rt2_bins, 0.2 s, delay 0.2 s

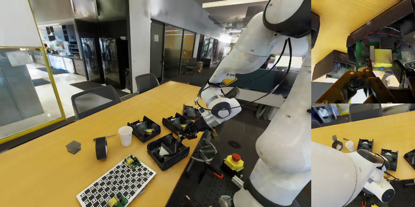R 392 -113 107, 59 38 -71, -54 84 0, 35. Camera 117 462 603, 59 -68 -42, -74 -67 4

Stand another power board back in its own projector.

0 127 131 127 128 128 128 254
